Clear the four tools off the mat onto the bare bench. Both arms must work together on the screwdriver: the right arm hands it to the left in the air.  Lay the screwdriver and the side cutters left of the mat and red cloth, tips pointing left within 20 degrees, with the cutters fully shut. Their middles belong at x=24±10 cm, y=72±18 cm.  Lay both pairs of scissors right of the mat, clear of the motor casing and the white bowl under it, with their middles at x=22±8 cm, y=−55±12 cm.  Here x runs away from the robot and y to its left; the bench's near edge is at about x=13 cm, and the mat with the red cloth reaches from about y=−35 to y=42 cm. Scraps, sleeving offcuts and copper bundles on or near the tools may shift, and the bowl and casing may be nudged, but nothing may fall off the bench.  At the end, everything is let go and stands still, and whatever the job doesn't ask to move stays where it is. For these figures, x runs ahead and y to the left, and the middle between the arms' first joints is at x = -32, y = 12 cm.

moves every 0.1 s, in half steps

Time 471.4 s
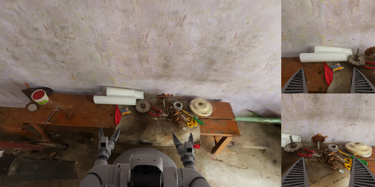C555 R575787360505538592600497496118e548736202 L447783371504535594600502494119e452737208

R514504507496496496500
R531508512492490494500
R558516531485480489482
R583524545479472481482
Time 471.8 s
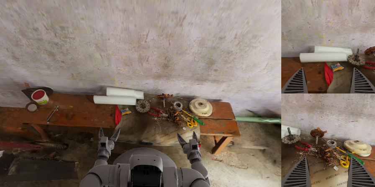C555 R585791362499547588599490506103e559748209 L447783371504535594600502494119e452737208

R592528561477466477477
R594536571477464477486
R599544574475462475478
R601548574474462473485
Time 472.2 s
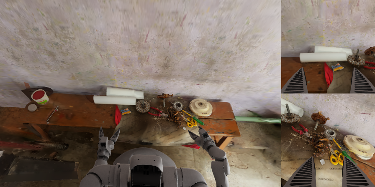C555 R605801375486564575592479534070e595761233 L447783371504535594600502494119e452737208

R601556576474464473478
R603558580474464473486
R601564584474462471492
R603564588474462471500
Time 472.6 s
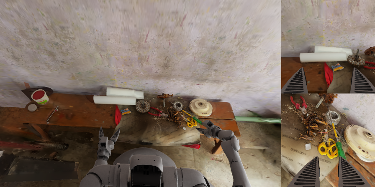C555 R622819388480581555575476562050e620751258 L447783371504535594600502494119e452737208

R587542577482472475500
R576506574493482480500
R537492546498490492500
R520468535506498496500
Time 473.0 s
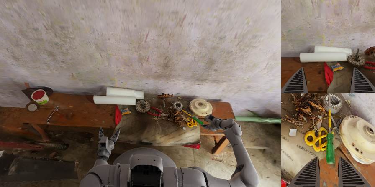C555 R634824398483587546564474572050e627743276 L447783371504535594600502494119e452737208

R501488512e496506504
Re496508502
hold
hold
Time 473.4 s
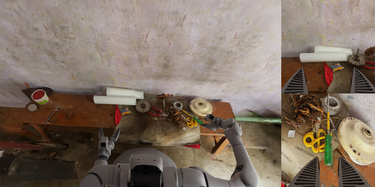C555 R634823398483587547564473572050e627744277 L447783371504535594600502494119e451738208

hold
R498504504 L515498509500506506500
R496510508 L529496520501510512500
R495522518 L567492542502524526484e408562537
R496530526e480538529 L594488559502534536484e380594569
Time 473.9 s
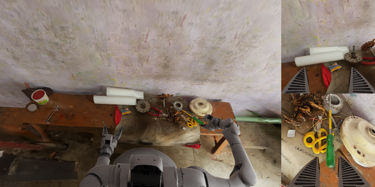C555 R632827400483587546564474573050e626746279 L455784376510537592597515483106e441746214

R494528536e476542533 L618486565507542544481
R484532535502500504500 L622484567509544546488
R492524529 L628492561509546546481
R495518522 L626492559513546545487
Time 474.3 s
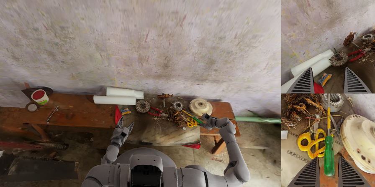C555 R631834404483587546564474572050e622752284 L481784387527539588578545457078e421766240

R497516514 L627496553515546547482
R498510508 L625498551517544549488e463550695
R500506504500500500460 L625500549519542551482e489534689
R500504502500500500460 L629502544519542549488
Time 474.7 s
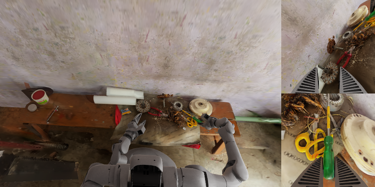C555 R630836406483587547564474572027e621753285 L509787393541543581540571442052e415776277

R500500502500500500471 L629504540521542551485
R500500500500498500475 L630504538525542551491
R500502500500498500475 L638508532525542553500
R500502500500500500475 L644510526525542553500
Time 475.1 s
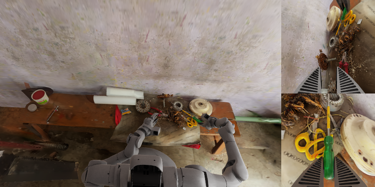C555 R631836406482587547564474572026e621753285 L537793397548549573492585448039e424776306

R502488498502500502490 L615502521522532541500e571490590
R506474494504498504490 L587498517518524529500e560490559
R511446483506496508490 L548502505509512515500
R517424475509494512490 L514494505504504504500
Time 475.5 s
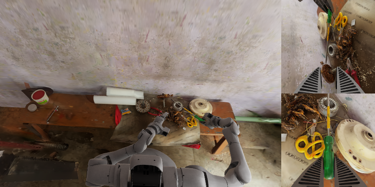C555 R633826405478583551564473572026e623751282 L551794399549551571471586459039e434775318

R498426466505494510490
R480436459500494508490
R439452456496496506490e506490458
R413466455492498502490e500498462
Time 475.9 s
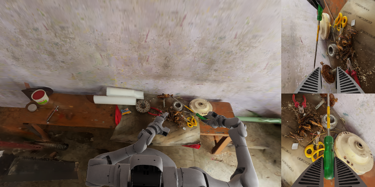C555 R627810400473581552564474573026e626746275 L551794399549551571470586459039e434775318

R393478456488496501490
R390478464488496499490
R386476475490498499490
R389474483492498498490
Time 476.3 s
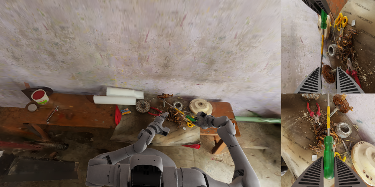C555 R604806394473585546562479576026e627744274 L551794399549550571470586459039e434775318

R389476491492496498490
R392472498494496496490
R420470509498498496490e497504556
R445470515500500498490e491514551
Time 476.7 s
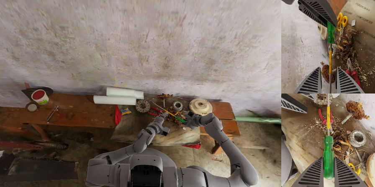C555 R585804391474588539560483578026e627743282 L551794399549550571470586459039e434775318

R469476516
R491480515
R496496502
R496500498
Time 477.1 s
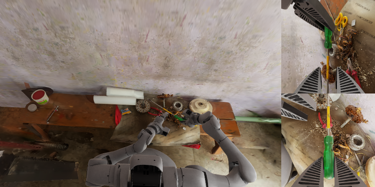C555 R582802393474588541561482578026e626744285 L551794399549550571470586459039e434774318

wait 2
L504504506
L509508512
L517518523
L524524531
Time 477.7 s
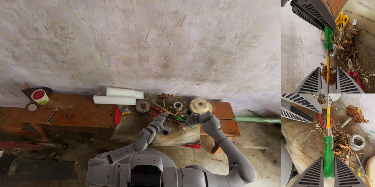C555 R582802393474588540561482578026e626744285 L553796402550550571470586459039e435774320

L528526536498502500500
L530528540
L524520535
L517516523
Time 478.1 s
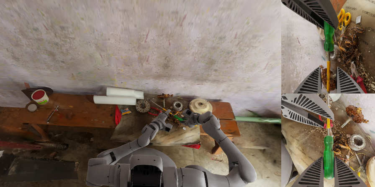C555 R582802393474588540561482578026e626744285 L558801409550551570470586459039e439773323

L509508512500502500461
L504504504500502500461
L500502500500500500482
L500500502500500500492
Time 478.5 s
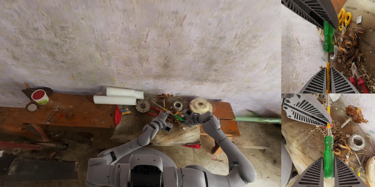C555 R582802393474588541561482577026e626744285 L559802410551551569470586459008e440773323

L500500502500500500492
L500500500500498500492
hold
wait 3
R500500498500500500525
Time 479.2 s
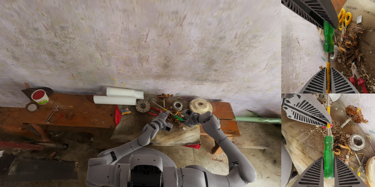C555 R582801393474587541561482577026e626744285 L559802410551551570470586459008e440773323

R500500498500500500525
R500502498500500500523
hold
hold
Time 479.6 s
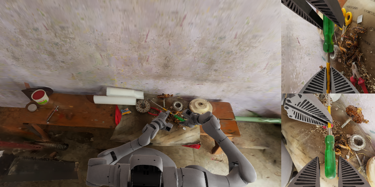C555 R582802393474588541561482578049e626744285 L559802410550551570470586459008e440773323

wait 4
R508494496
R513488487
R528484470 L482500503498500500492
R544480459498502500500 L464498506496498500492
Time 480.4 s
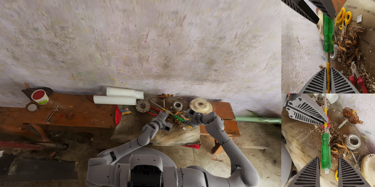C555 R587795391474586543561481576049e627743281 L557801411550551570471586458008e438773323

R559498452494510504500 L423496513492494502492
R567512454494516508500 L391496514488492505492
R574526466497524510492 L371496518488492505492
R575536476497528512492 L367500516488492505492
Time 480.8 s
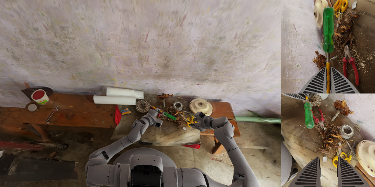C555 R601796385475585546572485568043e626746271 L535800414545558568472582449008e425769321

R574540490499530512491 L365506514488490507492
R572542498499532512500 L365508514486490507492
R565548510499532512493e485524489 L365512514486490507492
R559550521501532512495e484524499 L363512516488490507492
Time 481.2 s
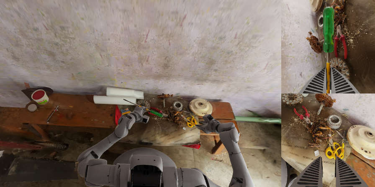C555 R615805386479584550586491551033e622752267 L507801418537565566474576440008e409762317

R548558527501530512493 L363518514486492507492
R542562536501530514495 L362522512486492507492e424438476
R533566548503532514500 L362526512486490509492e430434476
R527570556503532514500 L357524518488488509492
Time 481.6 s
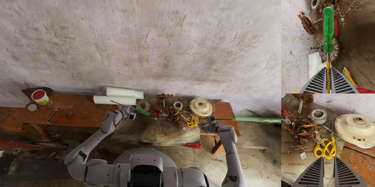C555 R624820392484582555595498531026e616760271 L480804422530573562476569431008e395752312

R515558551503524512500 L359528518486490507492
R511542543502518508500 L361534514486490507492
R504520526500510504500 L361536516486490507492e461438482
R503504512 L363538514486490507492e465436488
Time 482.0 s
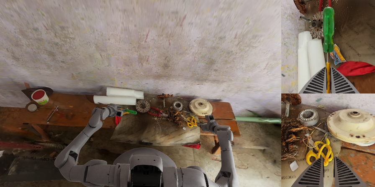C555 R625827399485581557598503521026e611766277 L453811425524579556480560423008e387742308

R504500504 L355532521488490509492
Re510492495 L359536518486490507492
Re510490495 L361540516486490505492
L361534522488488505492
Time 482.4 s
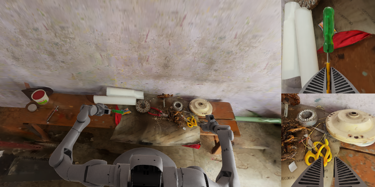C555 R626827399486581557598503520026e611765277 L424820428516586549483551416008e384734308

L363536524488488505492
L365540522488490505492e504478534
L367538524490490503492e511482543
L364530530492488504492
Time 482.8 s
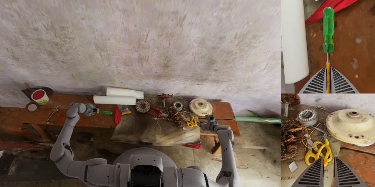C555 R626827399486581557598503520026e612765277 L396831430509591541488542410008e385731315

L389530529494490502492
L415528527496494500492
L445524523498496500492
Re510490493 L469518522
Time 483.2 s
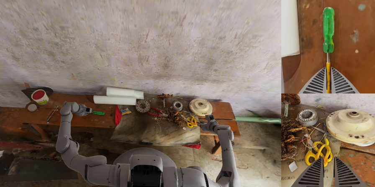C555 R625827399486581557598503520026e612765277 L379840433505593537491538408008e390731325

Re510490493 L489512517
R504500498 L497506510
L500500508
hold
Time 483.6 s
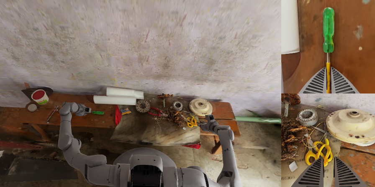C555 R625827399486581557598503520026e613764276 L378841434506592538492539408008e392731328

hold
hold
hold
hold
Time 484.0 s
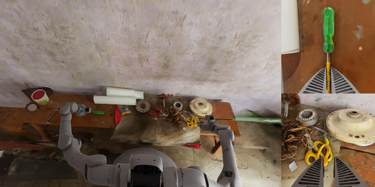C555 R625827399486581557598503520026e613764276 L378841434506592538492539408008e392731328

hold
R498504508 L502500502500500500514
R497508514 L502500502500500500514
R496514532 L502498500500500500512
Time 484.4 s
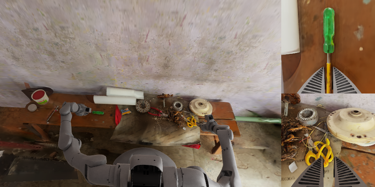C555 R624829400485582556598503521026e612764278 L378841435506592538492539408019e392731328

R495520546 L500498500
R497520548504500500500 L498484496
R499518546 L498468494
R502520530 L512450495500510498500
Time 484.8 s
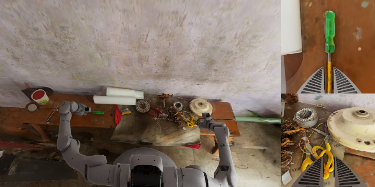C555 R622835408485581557598504521026e610765284 L378838433506593537491538408021e391730327

R503516520 L526440492500520498500
R503514512 L560444500500544500510
R502512508 L586458503500562502510
R504506506502502500474 L601462508502568502513
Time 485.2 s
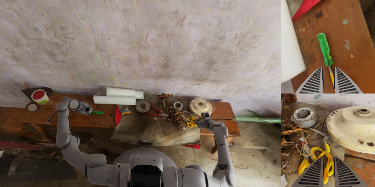C555 R622837409485581557598504521019e609766285 L390831430517594531460535415031e392725331

R504502504502502500474 L609460514502568504509
R504500502500500498490 L613460513502568508511
R504500500500500498490 L617458515503570510508
R502500500500500500490 L617464507501570512512e560450565
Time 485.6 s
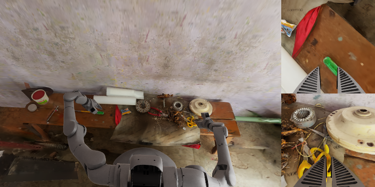C555 R622838410485580558598504520011e609767285 L410827429522596519422528445046e402717345

R502502498 L623460509501568514509
R500502496 L621464507501568516511
R496504494 L620472501501570518508
R491504490 L622466505503570520512
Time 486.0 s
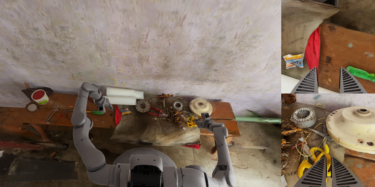C555 R622838409485580558598503520011e609767284 L431824427514599507402515489060e415709355

R489504489500498500490 L619464505503570520509
R487504487 L622466503503570520507
R485504487 L629462506505570518500
R481504487 L632472498503570514500
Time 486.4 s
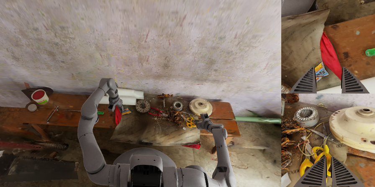C555 R620837408485580558598503521011e608767282 L452821427501600504407500537068e432699361

R479504487498498502490 L634478494503570512500
R477504487e503498488 L638484494506572508500
R477504485 L638490494506572504500
R485504487 L638496496508570500500e566458496
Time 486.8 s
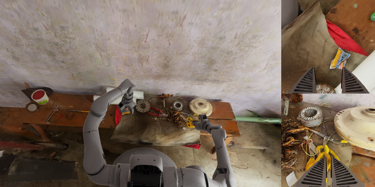C555 R617837406484580558597503522011e608768280 L477820426497600507436493577068e446693363

R487504489 L642496498510570495500e562458494
R490506493 L645492507514572491500
R492506492 L640500502511572489500
R494504494 L638510496509572489500
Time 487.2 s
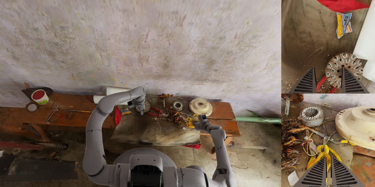C555 R616837406485580558597503522011e608768280 L503821428508599515481487597068e456689362

R494506494 L638512496509572489500
R494506494 L640516494509572487500
R494504494 L636518494509570487500
R496504494 L608520490506554492500
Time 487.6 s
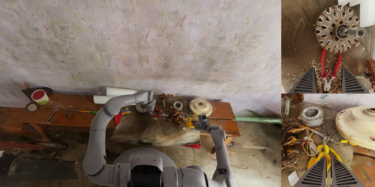C555 R616837406484580558597503522011e608768279 L530823430522596515528478594068e464693361

R496504494 L581518487504540494500
R496504494 L543514489500522496500
R496504494 L515508489498508498500
R496504496 L502504494
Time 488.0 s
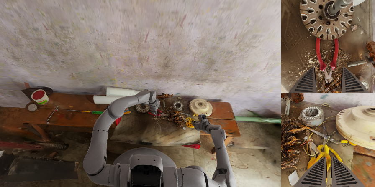C555 R616837406484580558597503522011e608768279 L538825429526596513540477589068e469697360

R498504496 L502504494
R498504496 L502502494
R496504496 L502502494
R496504496 L502502496
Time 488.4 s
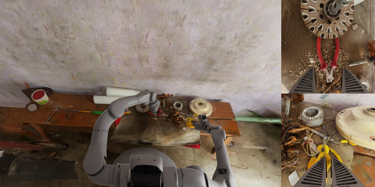C555 R616837406484580558597503522011e608768279 L538825428526596513540477589068e469697360

R498504496
R498504496
R495502490500498502490 L500508500
R495500486 L502514502
R490496473504496500490 L506528506500498502500
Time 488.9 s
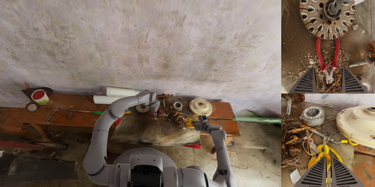C555 R615837404483579559597504523011e608768277 L538827429526596513540477589068e470699360

R488492461506494502490 L510540505
R484492441504496502490 L514548501
R484490429504498500490 L514550501498498500500
R482480429504500502490 L512542499
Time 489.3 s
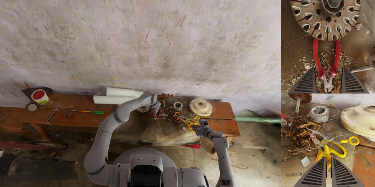C555 R613833393482577561597503524011e608767264 L540835431525596514539477589068e477708358

R484468435504502502490 L510534495
R502448458508508502490 L508524496
R517434477510512501490 L508518496
R554444497512518499490 L506512498
